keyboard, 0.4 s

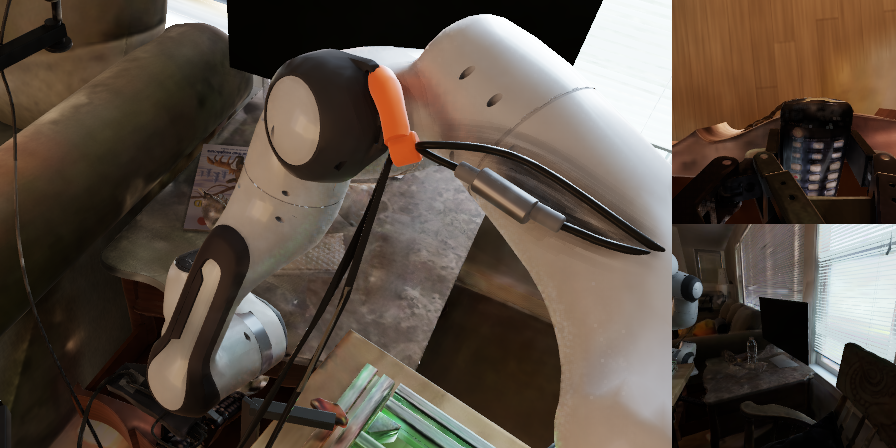R -138 982 435, -11 96 -27, -85 5 52, 47. Camera 875, 8 73 68, 99 -10 0

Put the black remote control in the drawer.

> d23 f29 w35 i7 q1 l8 x40
